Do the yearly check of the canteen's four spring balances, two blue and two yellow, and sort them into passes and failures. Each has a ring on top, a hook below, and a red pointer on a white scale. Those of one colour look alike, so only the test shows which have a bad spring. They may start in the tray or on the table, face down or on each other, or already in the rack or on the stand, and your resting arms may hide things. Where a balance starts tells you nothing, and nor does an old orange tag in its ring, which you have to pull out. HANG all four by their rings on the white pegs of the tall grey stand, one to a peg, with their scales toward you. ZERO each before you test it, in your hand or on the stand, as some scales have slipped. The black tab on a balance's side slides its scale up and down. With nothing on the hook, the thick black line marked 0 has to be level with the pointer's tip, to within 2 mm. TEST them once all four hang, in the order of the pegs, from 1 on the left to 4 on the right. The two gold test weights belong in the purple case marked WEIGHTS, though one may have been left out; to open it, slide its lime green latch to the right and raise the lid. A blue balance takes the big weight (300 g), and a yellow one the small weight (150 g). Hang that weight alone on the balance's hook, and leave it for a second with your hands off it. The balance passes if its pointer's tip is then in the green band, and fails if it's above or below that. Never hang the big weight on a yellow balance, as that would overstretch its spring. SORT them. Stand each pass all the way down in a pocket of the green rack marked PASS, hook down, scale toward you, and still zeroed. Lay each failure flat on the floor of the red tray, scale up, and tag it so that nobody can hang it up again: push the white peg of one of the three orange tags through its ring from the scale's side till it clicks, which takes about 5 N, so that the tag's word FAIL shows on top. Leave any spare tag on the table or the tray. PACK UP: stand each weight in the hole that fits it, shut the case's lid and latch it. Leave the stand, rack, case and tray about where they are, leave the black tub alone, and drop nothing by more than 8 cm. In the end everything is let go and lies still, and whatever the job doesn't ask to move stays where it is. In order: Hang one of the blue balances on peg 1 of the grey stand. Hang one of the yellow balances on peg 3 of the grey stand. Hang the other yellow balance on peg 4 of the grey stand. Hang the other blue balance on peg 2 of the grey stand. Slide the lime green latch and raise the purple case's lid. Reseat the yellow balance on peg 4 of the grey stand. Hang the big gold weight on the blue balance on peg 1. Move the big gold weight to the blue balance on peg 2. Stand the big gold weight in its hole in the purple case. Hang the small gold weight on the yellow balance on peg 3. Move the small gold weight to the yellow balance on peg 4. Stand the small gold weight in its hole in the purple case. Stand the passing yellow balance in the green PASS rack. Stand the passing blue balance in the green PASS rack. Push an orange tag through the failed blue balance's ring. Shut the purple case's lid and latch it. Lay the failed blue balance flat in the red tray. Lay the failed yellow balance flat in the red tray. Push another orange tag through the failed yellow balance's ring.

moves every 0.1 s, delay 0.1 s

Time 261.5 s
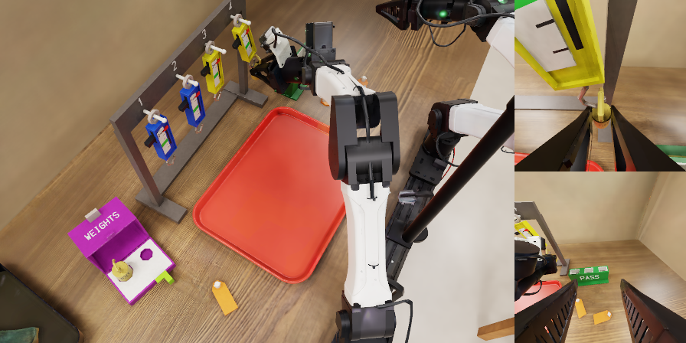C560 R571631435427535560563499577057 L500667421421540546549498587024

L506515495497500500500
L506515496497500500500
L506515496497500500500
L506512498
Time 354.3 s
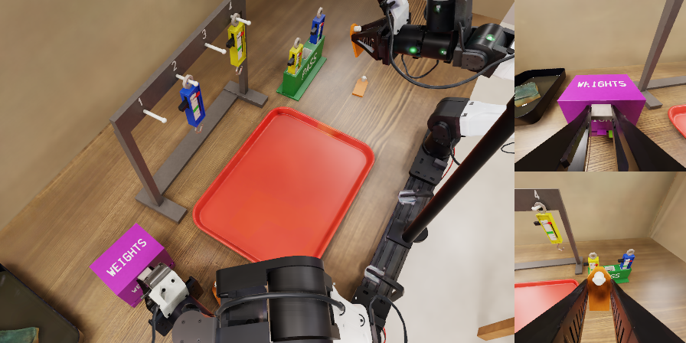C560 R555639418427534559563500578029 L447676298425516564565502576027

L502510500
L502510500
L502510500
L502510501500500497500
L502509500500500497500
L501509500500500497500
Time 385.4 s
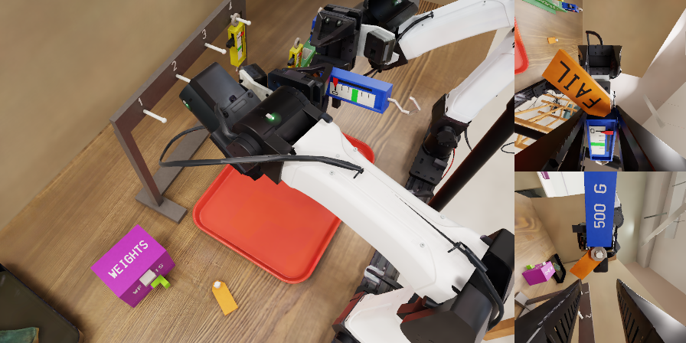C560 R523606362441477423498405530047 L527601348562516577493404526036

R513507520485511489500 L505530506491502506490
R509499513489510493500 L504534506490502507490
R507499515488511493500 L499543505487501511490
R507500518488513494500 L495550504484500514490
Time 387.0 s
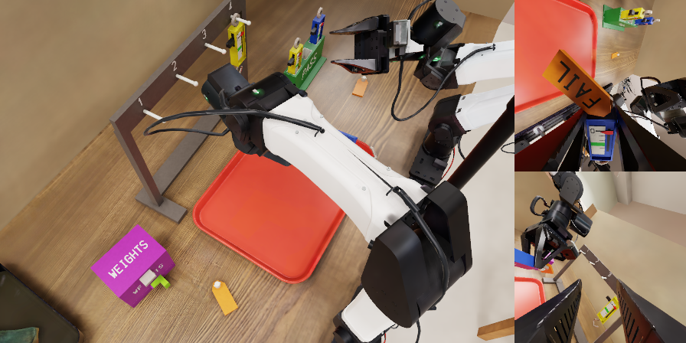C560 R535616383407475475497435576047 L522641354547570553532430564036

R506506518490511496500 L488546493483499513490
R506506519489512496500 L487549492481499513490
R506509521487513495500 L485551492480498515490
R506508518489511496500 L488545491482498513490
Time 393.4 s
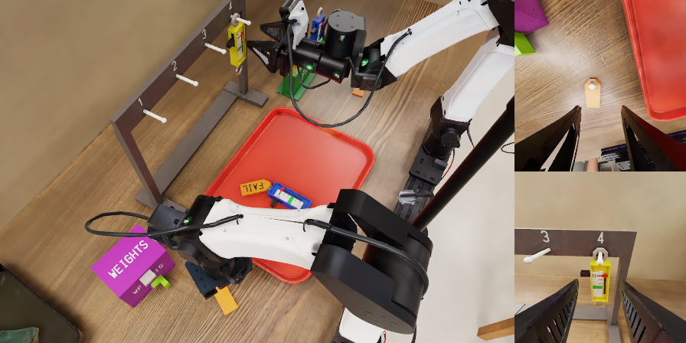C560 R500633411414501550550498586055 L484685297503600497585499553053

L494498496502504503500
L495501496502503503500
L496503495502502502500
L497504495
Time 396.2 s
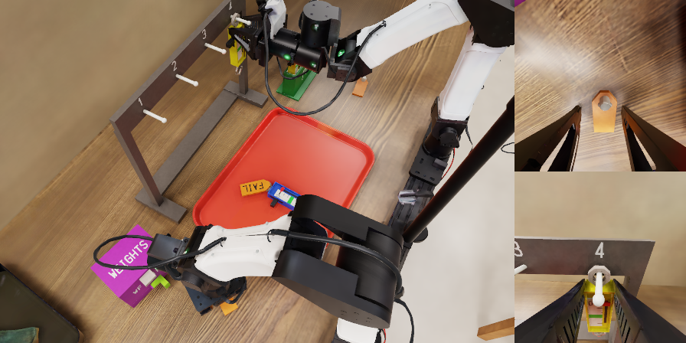C560 R489631417414500551551498586036 L481699293500600500587500550053

R500500499500500500490 L502502501
R500500499500500500490 L502502501
L502502501
L502502501
R507498491500499500490 L502502501
R513495482500498501490 L502502501
R523496480 L502502501500500500466
R530497478 L502502501500500500466
R534499479 L500502499499500501484
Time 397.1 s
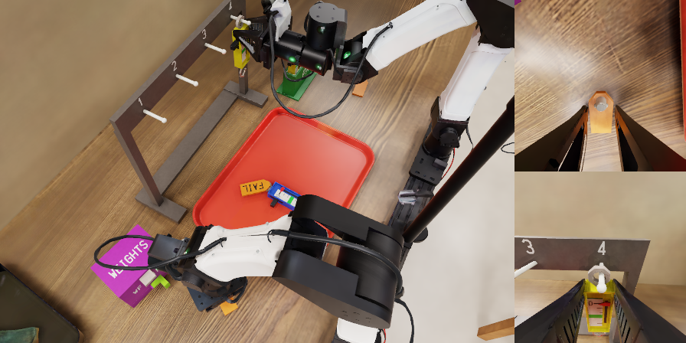C560 R493631414414500551551498586036 L482699294501600502587498550032

R535499478 L499500498497500501491
R540502482498499498490 L499500498497500501491
R546502492497501497490 L499500498498500501491
R542498499497503499490 L499500498
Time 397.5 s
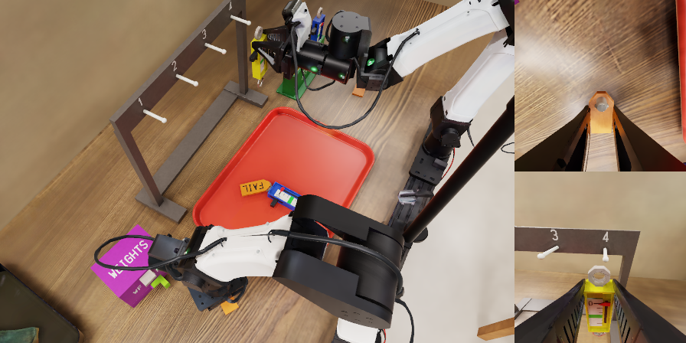C560 R503633407412504548548497588036 L482699294501600502587498550029

R540499505497504499490
R542505510496505496490 L499500498
R543507515495506496490 L499500498
R544503515495505497490
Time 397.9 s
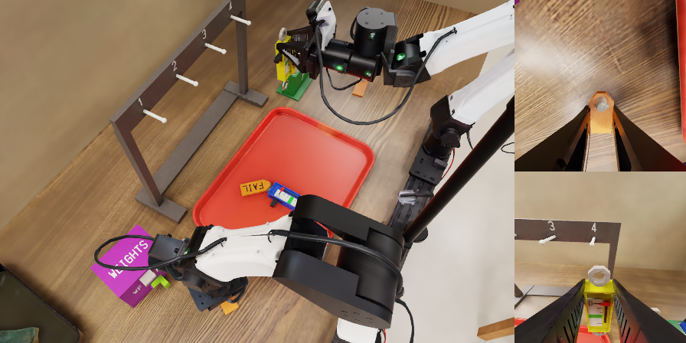C560 R517634409415512551551497586036 L482699294501600502587498550029

R544504513495504497490
R541505511495503497490
R540505510495503497490
R541508509495503496490
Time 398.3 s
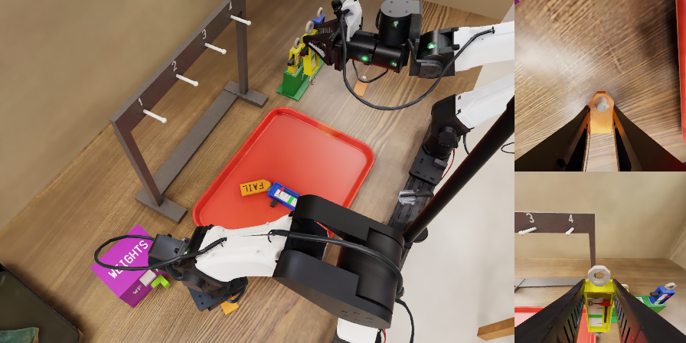C560 R530635414419519556556498583036 L482699294501600502587498550029

R540508508495503496490
R540509506495503496490
R540510504495503495490
R534508503496502497490
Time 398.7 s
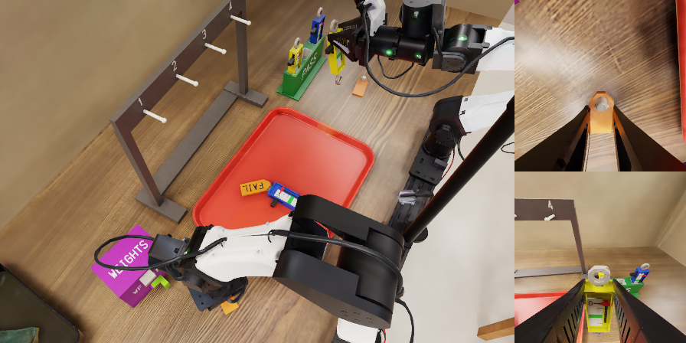C560 R544638417425529559561498579036 L482699294501600502587498550029

R527504501497501498490
R523504500497500498490
R513498492501496501490 L495486500499500503490
R503489485506491504490 L492471501499500505490
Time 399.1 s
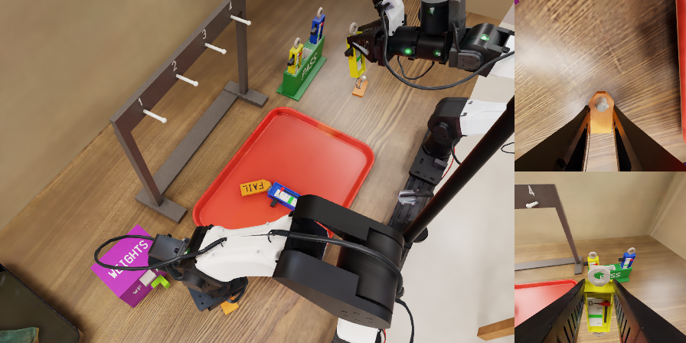C560 R555640418428535560564501577036 L482699294501600502587498550029

R497488480508489505490 L487458503500500507490
R496491476509487504490 L488448510502498507490
R495494473509486504490 L494446515504496504490
R495495473510486504490 L503450517505494501490
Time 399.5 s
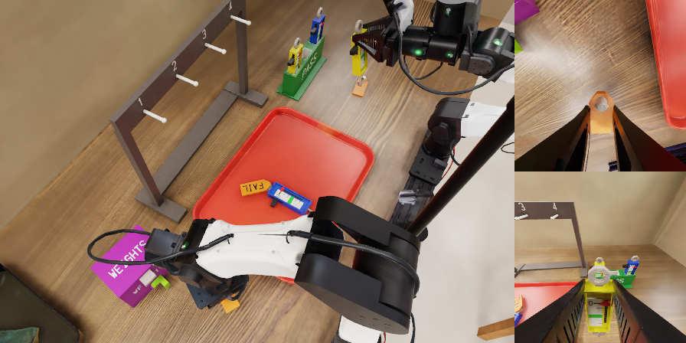C560 R554634412420525554555498583036 L484689294504600501586496551029

R495495474510486504490 L510456523506492499490
R496495475510487504490 L516459527508491497490
R496495475510487505490 L521461529509489495490
R497499481508490503490 L514468525508491497490
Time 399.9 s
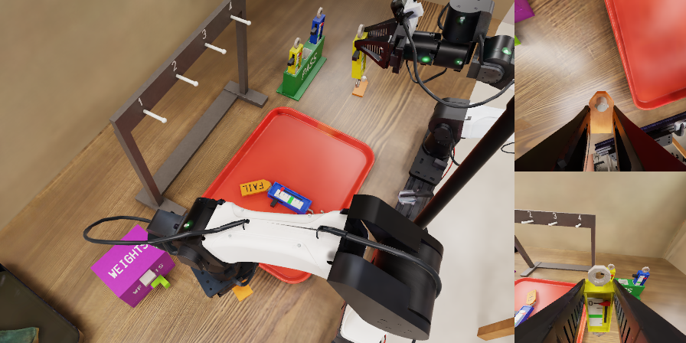C560 R553631405413517546545494589036 L490681298512599503582488555029

R497499481508490503490 L515469526508490497490
R497498479508489504490 L521468528508490495490
R497496476509488505490 L527466531509489493490
R498498481508491503490 L518470527508490496490
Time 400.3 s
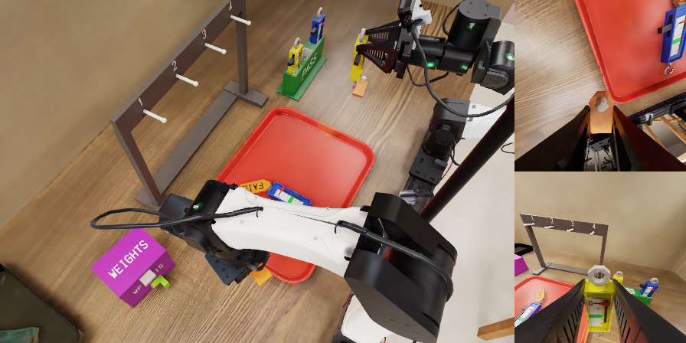C560 R552628399407509537536490593036 L499675303522597508576478561029

R497499481508491503490 L519470527508490495490
R498498480509490504490 L523468527508489493490
R498496477510489505490 L528465530509489492490
R499499482508491503490 L520469526508490495490
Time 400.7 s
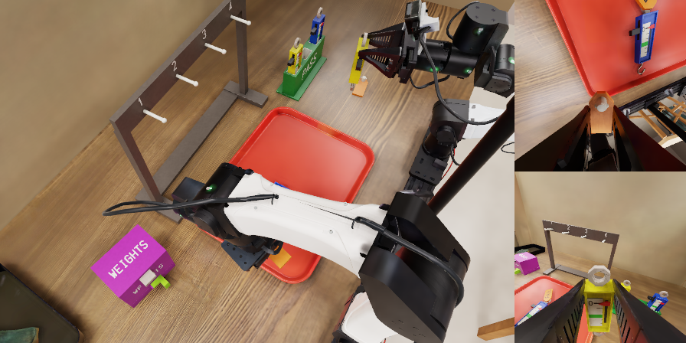C560 R551625393404502527526485595036 L507670309531594514568468566029

R498499481508490503490 L521468526508489494490
R498498480509490504490 L525465526508489492490
R498496475510488505490 L530461529509488490490
R499500481508491504490 L522466524508490493490
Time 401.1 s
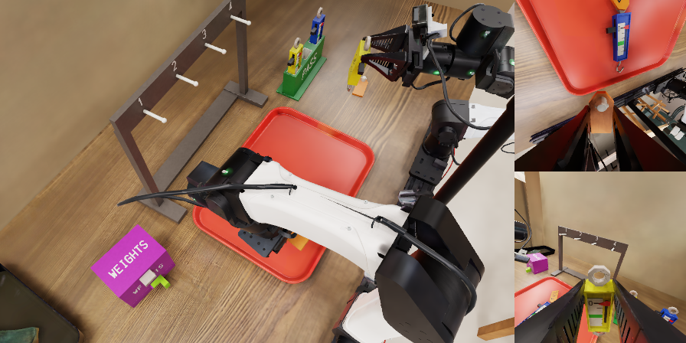C560 R550622387401495517517479596036 L516664315539590520558459570029

R500500481508491504490 L522465523508490492490
R500499479509490505490 L525462523508489491490
R500496475510488506490 L530456525508489490490
R500500481508491504490 L523462520507490492490
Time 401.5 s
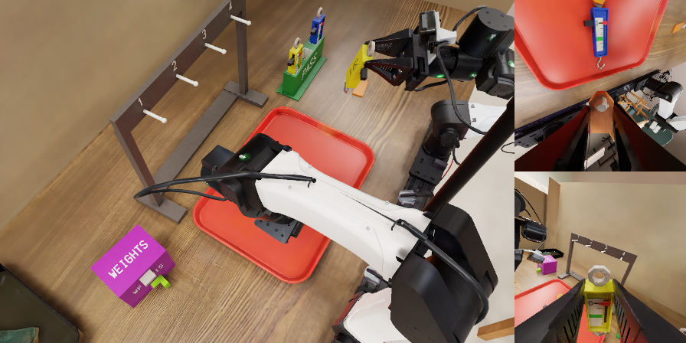C560 R550619381401489505508473596036 L523657321545585527548451573029

R500500481508491503490 L523461519507490491490
R500499478509490504490 L525458518507490489490
R500497475510488506490 L530452520508490488490
R499502481508491504490 L523459516507491491490
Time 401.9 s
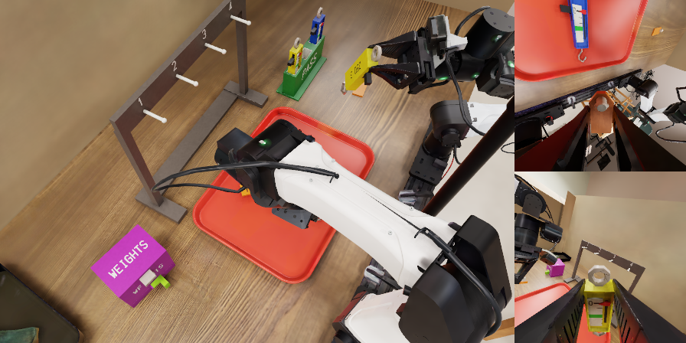C560 R550615373402481492499465594036 L532648327552578536535443575029

R497505481509491502490 L525458513506491489490
R497504478509490503490 L527455512506491488490
R498501474510489504490 L531449513507491486490
R499504480508492503490 L524456510506493489490
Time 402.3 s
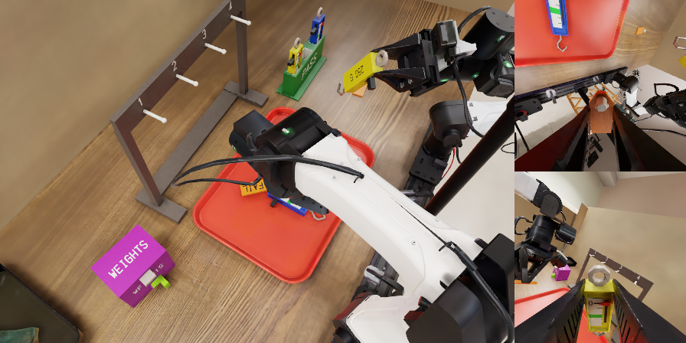C560 R550613368404478482492459591036 L537641330556572541524438575029

R499504481509492503490 L525456508505493488490
R500501479509491504490 L528454508505494486490
R500501474510489505490 L532448508506493485490
R501502480508492504490 L525456505505494488490
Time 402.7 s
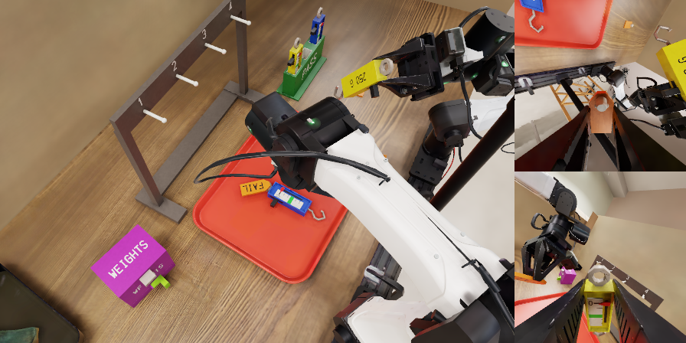C560 R550611361408476470485452586036 L544632333561564546512434575029

R501501481509492504490 L525455504505495487490
R501499479509491505490 L528453505504496485490
R502496474510489507490 L532447506505496483490
R504496480508491506490 L526455502504496486490
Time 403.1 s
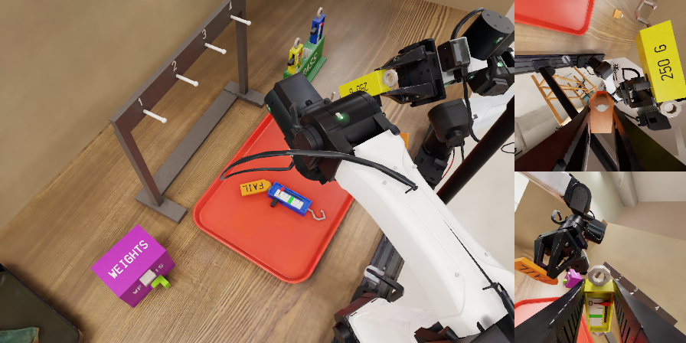C560 R550610354412475459478445580036 L551622336566555551500431573029

R504496484508492506490 L527456502502497484490
R505493487508492508490 L529455506502498483490
R505493487507492508490 L529455506501499483490
R505496496506494506490 L527460505499499483490
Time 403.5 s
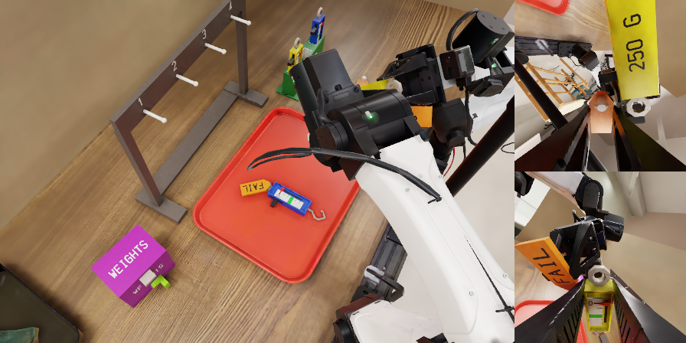C560 R550608349418472450475438574036 L559613341571544555488431571029

R504503502505495502490 L525463507501499485490
R504511501505494499490 L524466507502501486490
R504518496504491497490 L523471503501502487490
R504521492504490496490 L520473500502503489490
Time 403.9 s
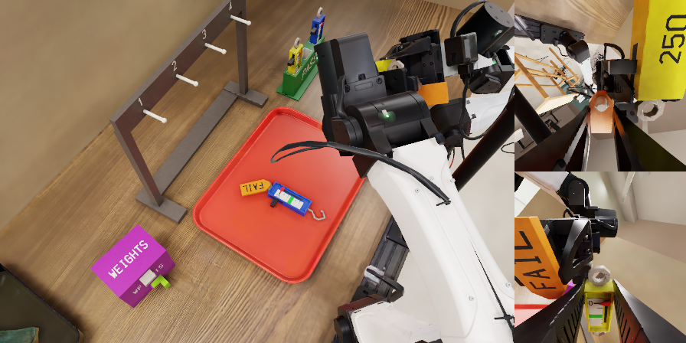C560 R550604355417468454484436575036 L562609346573538557478433571029

R504524487504489494490 L517474500503504491490
R503526485504489493490 L515476500504504493490
R503525484504489494490 L514476502506505494490
R503526483504489494490 L513476503507506495490
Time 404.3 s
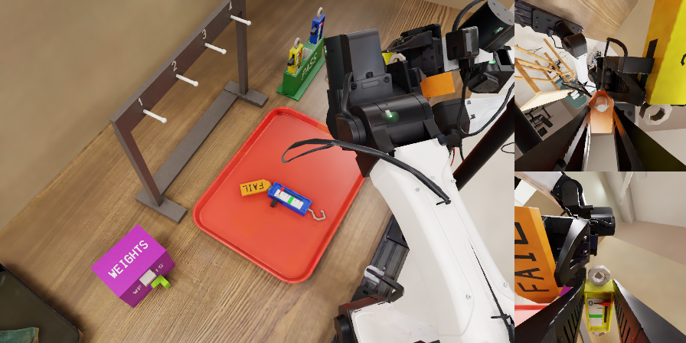C560 R550603357417466455485436575036 L564607348574535558471439573029

R503527481505488494490 L512476505508506496490
R503528480505488493490 L512477506509506497490
R503529479506487493490 L511478505509506498490
R504529476506486493490 L511479503509506499490
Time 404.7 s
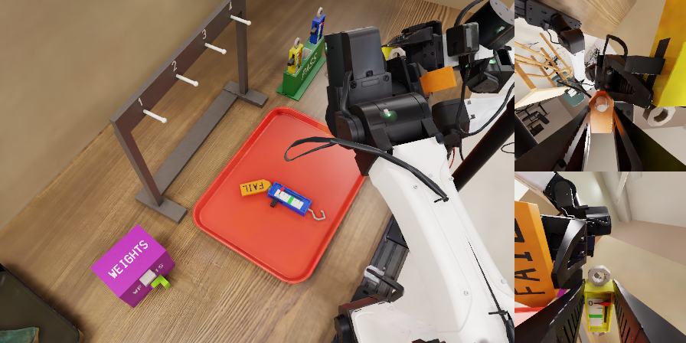C560 R550602359416464459489438577036 L565606349575532558468441574029

R504530475507485493490 L511480502509506500490
R504530475507485493490 L511480502509505501490
R504530475507484493490 L511480502509505501490
R504530475507484493490 L511480502509505501490
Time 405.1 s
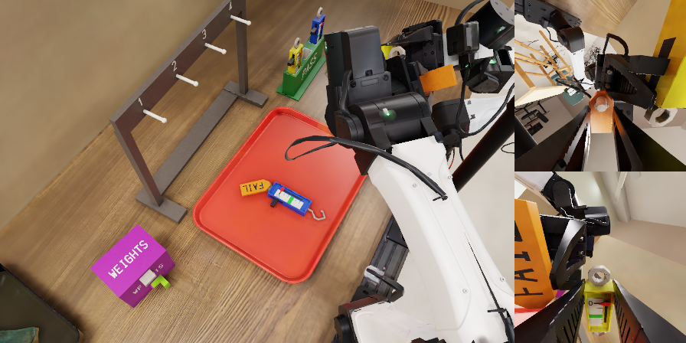C560 R550602359416464459489438578036 L565606349576531557468441574029

R504531474507484493490 L510480502510505501490
R503531475507485493490 L509480502510505501490
R503532475507485493490 L509480502510505501490
R503532474508485492490 L509481502510505502490
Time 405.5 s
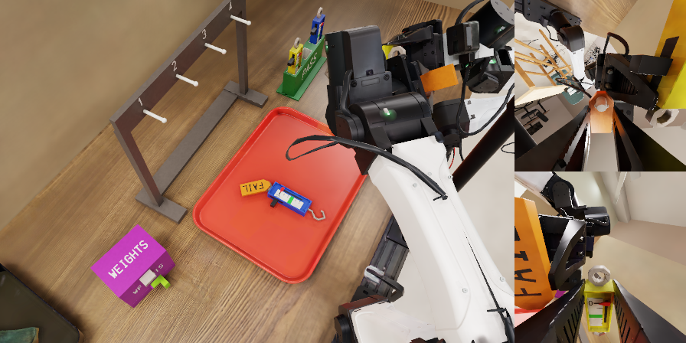C560 R550601359416464459489438578036 L565606349576531557468442575029

R503532474508485492490 L509481502510505502490
R504531474507485493490 L509481502510505502490
R504531475507485493490 L509481502510505502490
R504531475508485493490 L509481502510505502490
R504531474508485493490 L509481502510505502490
R504531474507485493490 L509481502510505502490
R500500500500500500490 L500500500500500500490
hold
R500502498
R501502498 L502496500
R501501498 L502495499
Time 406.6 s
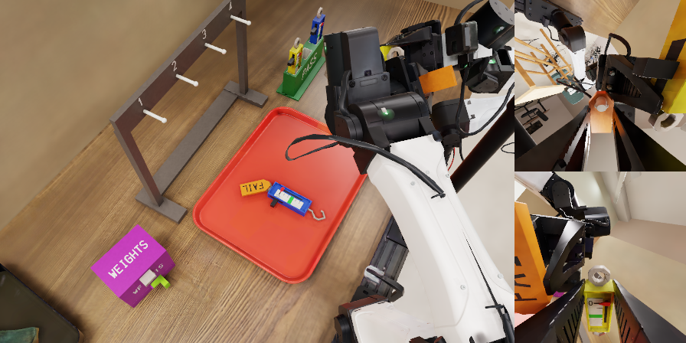C560 R550602359416464459488438578036 L565607350576531557468443575029

R501501498 L502495499
R501501498 L504493495
R501501498 L506491492
R501501498 L508489490
R501501498 L508489489
L507490489
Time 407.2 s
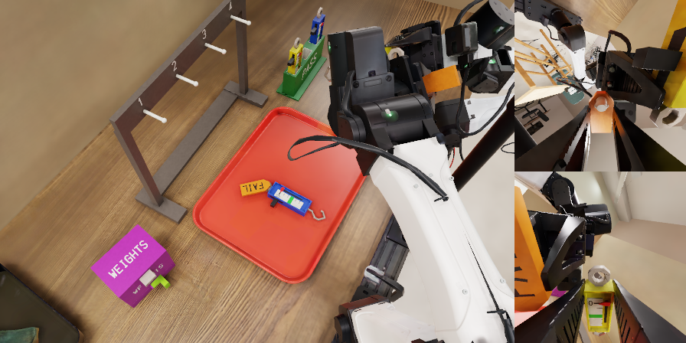C560 R550602358416465458487438577036 L566606349576531557469441575029

L507491489
R500499502 L507492489
R500499502 L507492488
R500499502 L506493489
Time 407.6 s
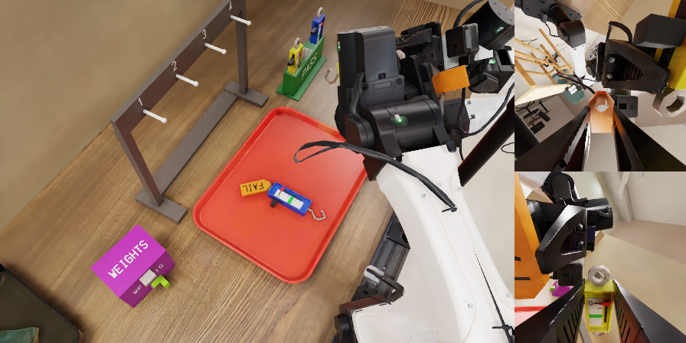C560 R550602358417466457486438577036 L568604347577530557469440574029

R500499502 L505494491
R500499502 L503496493
L502497494
L502497494
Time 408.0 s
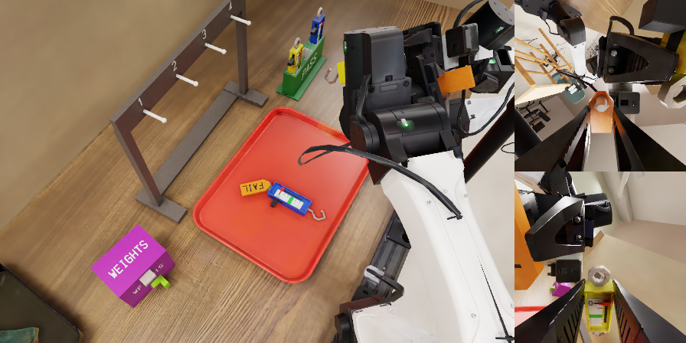C560 R550602358417465457486438577036 L569603346576530557469440574029

L502497494
L502497494
L502497495
L502498497
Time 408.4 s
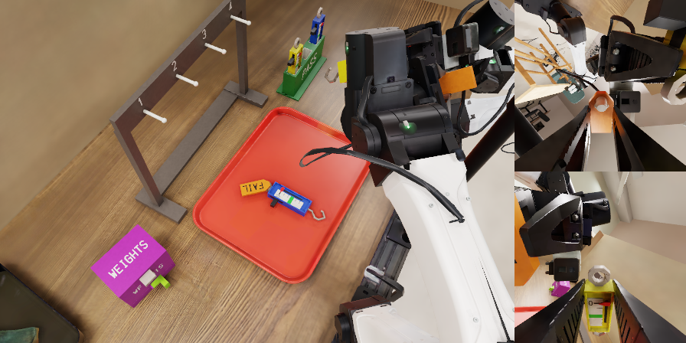C560 R550602358417465457487438577036 L569603345576530557469440574029

L501499498
hold
hold
hold
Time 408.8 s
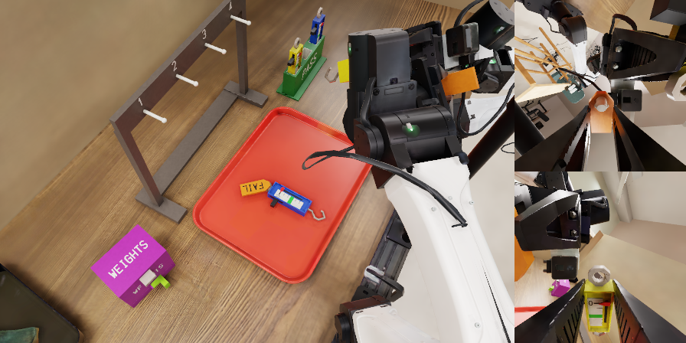C560 R550602358417465458487438577036 L569602344576531557468441574029

hold
R502506497503496497490
R504512493506493494490
R507514490508490493490
R510510488509488494490
R510502489507490498490
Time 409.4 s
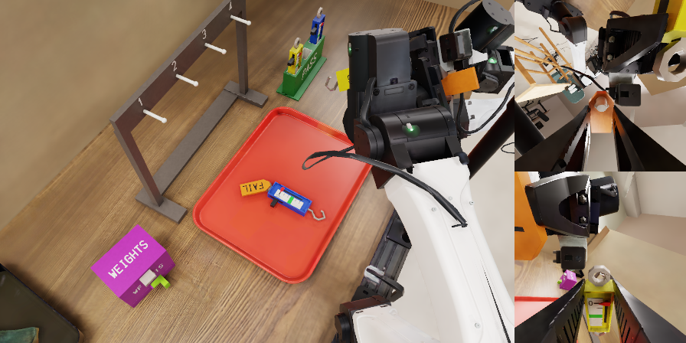C560 R550608358415474453478437574036 L569602344576531557468441574029

R509496490505493501490
R507494493503495502490
R505493495502497502490
R504493496502497502490 L499494506503502499490
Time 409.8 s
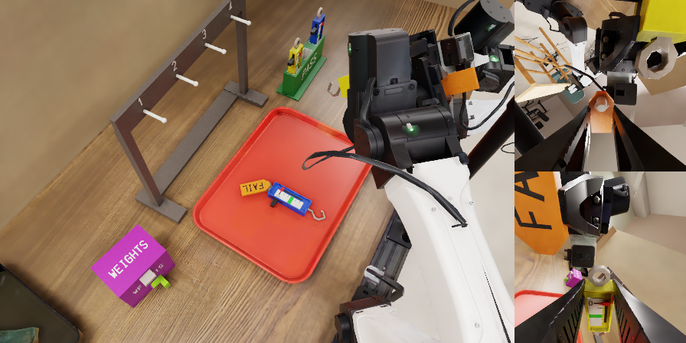C560 R551609356418478448473434570036 L569602344576531557468441574029

R504493497501498502490 L498490511505504499490
R503495498 L498490511505504499490
R501497499 L498490512506505499490
R501498500 L498489511507505499490
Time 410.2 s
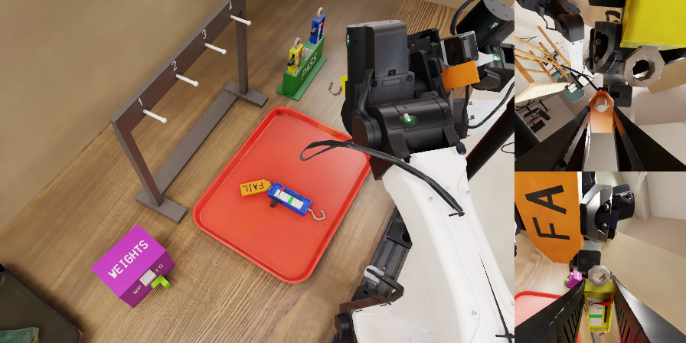C560 R552608355419477446473433569036 L570601346577529556469440574029

L497488512508505499490
L497490510507505499490
L497492507505504499490
L496496507505503499490
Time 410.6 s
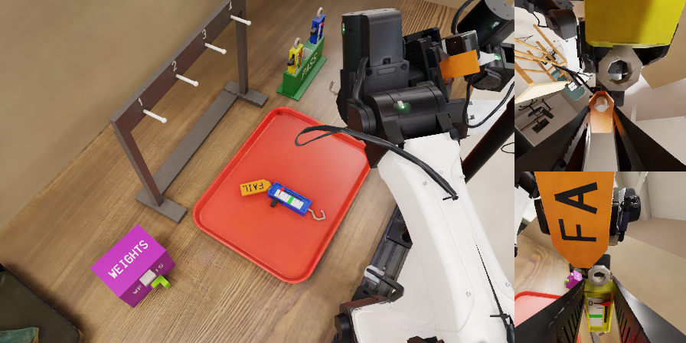C560 R552608355419477446473433569036 L569598349580526554472437572029

L494498508504502499490
L493501509503502499490
L494503509502502499490
L495501507503502500490
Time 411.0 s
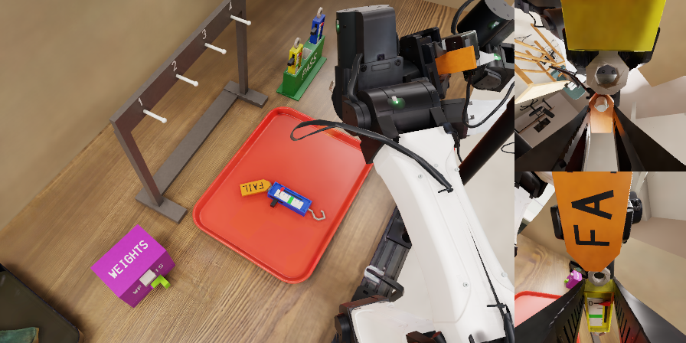C560 R552608355419477446473433569036 L568598351580524554472436571029

L496500504503502500490
L497499503503502500490
L497499503
L497499503
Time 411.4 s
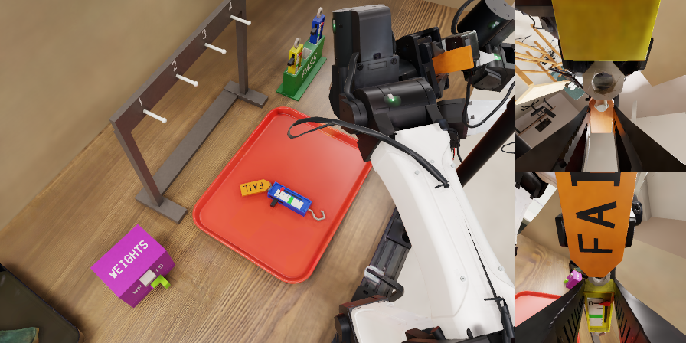C560 R552608355419477446473433569036 L568598351581524554472435570029

L497500504
L498499503
L499498501
L499498500
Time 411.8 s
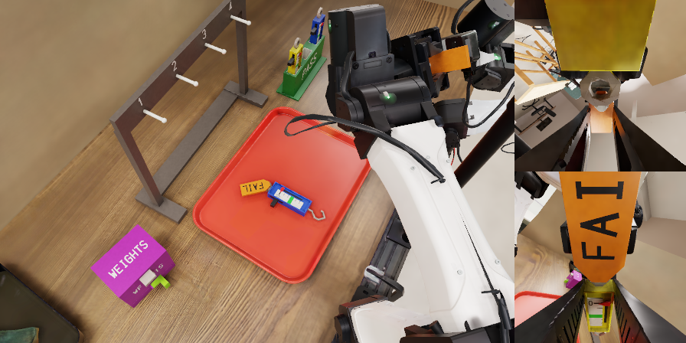C560 R552608355419477446473433569036 L568598352581523553473434570029

hold
hold
hold
hold
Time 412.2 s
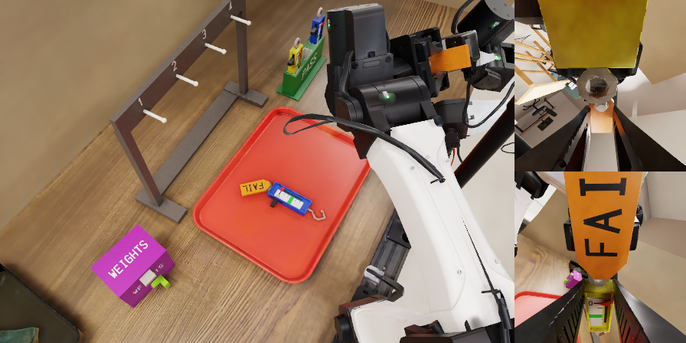C560 R552607355419477446473433569036 L567598352582523553473434570029

L496504502
L491507503500499499490
L493507503
L494509501
L495513501498500498490
